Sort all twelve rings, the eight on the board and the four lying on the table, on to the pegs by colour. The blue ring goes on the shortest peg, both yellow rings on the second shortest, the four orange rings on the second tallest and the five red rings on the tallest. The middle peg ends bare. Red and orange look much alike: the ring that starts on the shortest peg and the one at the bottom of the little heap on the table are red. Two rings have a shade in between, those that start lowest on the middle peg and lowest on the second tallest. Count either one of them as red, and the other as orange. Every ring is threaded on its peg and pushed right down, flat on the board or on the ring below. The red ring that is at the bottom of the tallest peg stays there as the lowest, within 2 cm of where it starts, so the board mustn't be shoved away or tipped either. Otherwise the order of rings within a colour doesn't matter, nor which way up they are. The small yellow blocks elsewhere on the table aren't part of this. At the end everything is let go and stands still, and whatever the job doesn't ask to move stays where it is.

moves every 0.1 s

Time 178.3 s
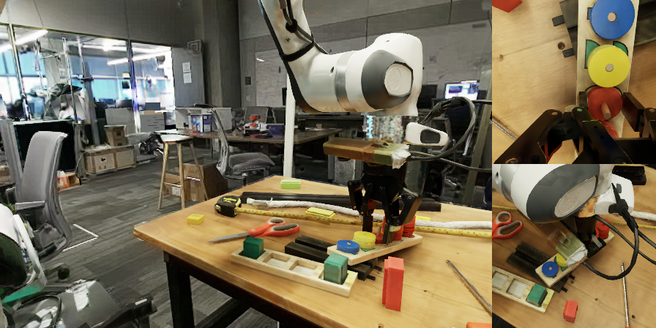C512 R558567385493600493447502585035e480436332

R495469497
R495466497
R505462504
R516459510
R526468517
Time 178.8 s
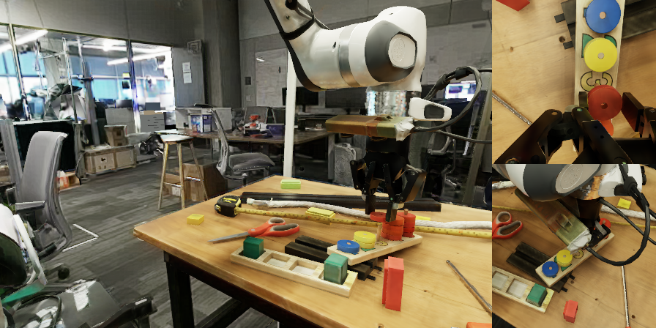C512 R560556387493600494447502585035e478434330

R530479519
R530491518
R528502516
R523506512
R520509509
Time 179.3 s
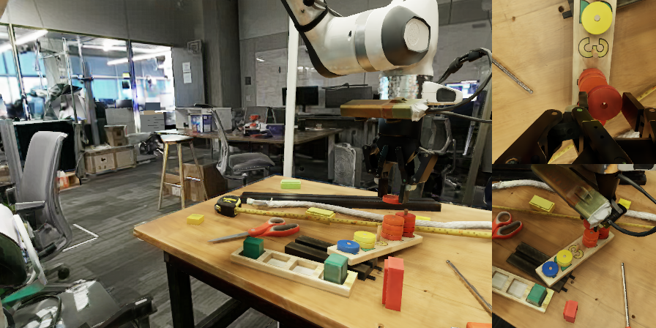C512 R568552392494600494447502585035e482437332

R517508507
R515507506
R513506506
R512506506
R511506506
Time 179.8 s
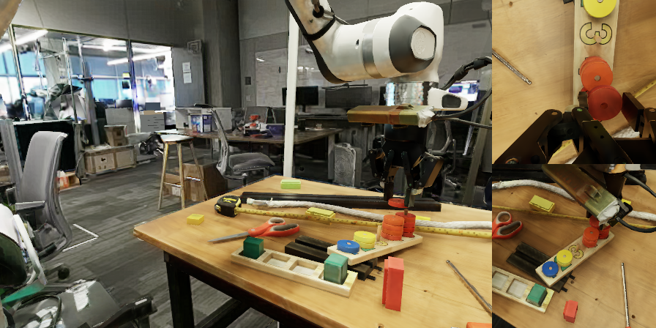C512 R572554394494600493447502585035e485441335

R510505504
R508504503
R507503501
R506502501
R505501500
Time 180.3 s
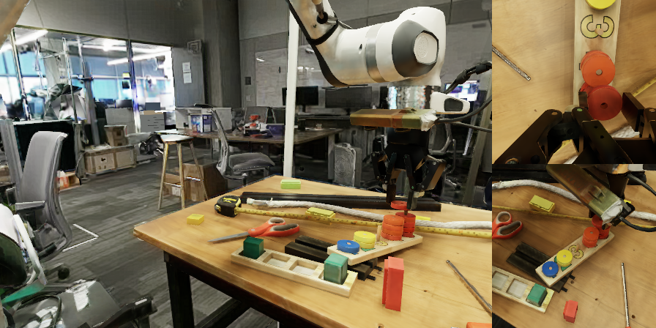C512 R573556395494600493447502585035e486443336

R504500500
R503500500
R503500500
R503500500
R503500500
R502500500
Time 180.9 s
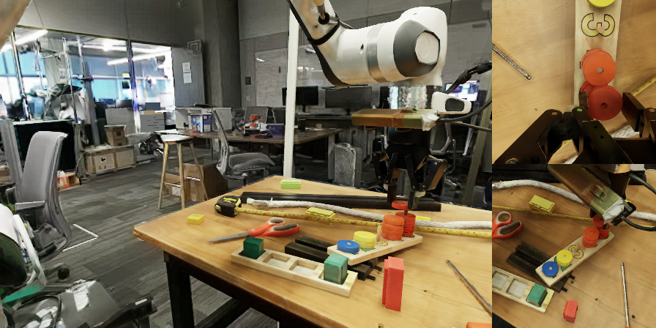C512 R574556395494600493447502585035e487444336

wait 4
R501500499
hold
R501501500
R502501500
R502501500
R502501500
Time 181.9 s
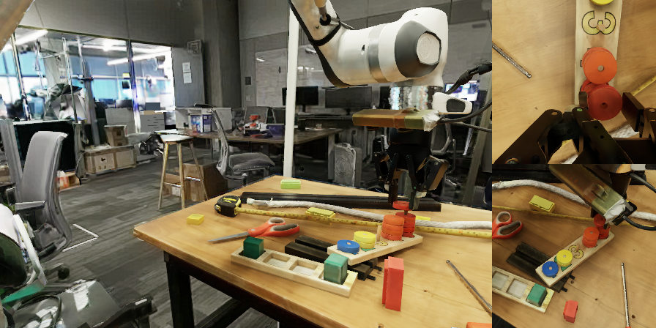C512 R574556395494600493447503585035e487444336

R502501500
R502501500
R502501500
R502501500
hold
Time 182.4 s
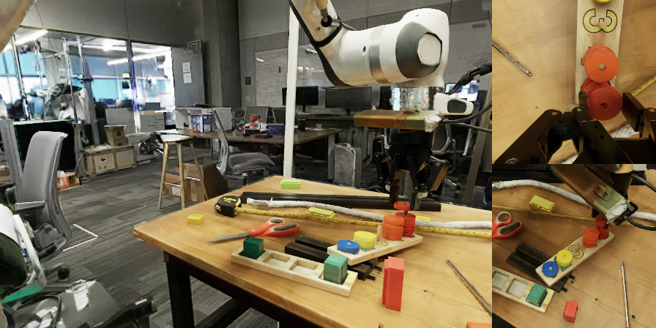C512 R575556395494600493447503585035e487445336

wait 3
R500501500
R501501500
R501502501
R501502501
R502502501
R502502501
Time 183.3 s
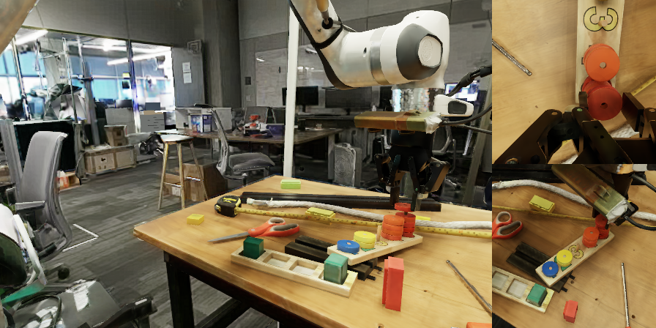C512 R575557396494600493447503585035e488445337

R502502501
R502502501
R501503501
R501503500
R500503500
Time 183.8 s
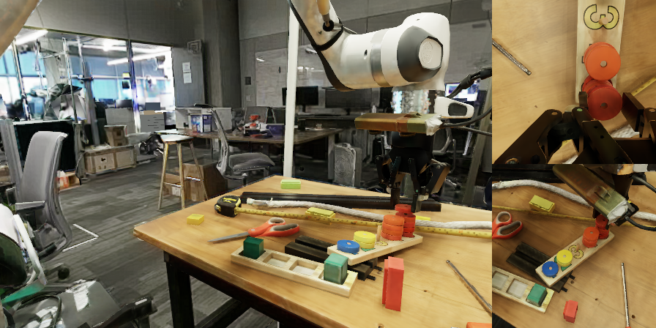C512 R576558396494600493447503585035e488446337

R500504500
R500505500
R499506499
R499505499
R500503500
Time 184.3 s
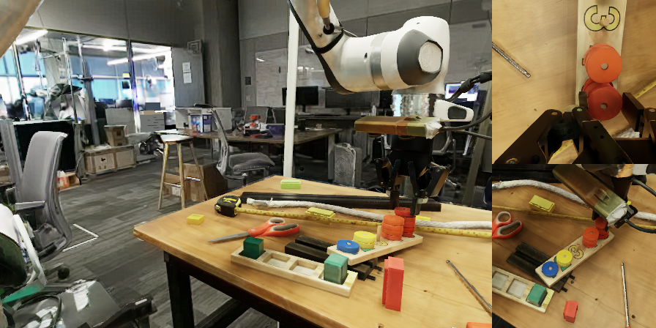C512 R575559395493599492447503585035e489446337

R500502500
hold
hold
R500501500500501499527
R500501500500501499527
R500501500500501499527
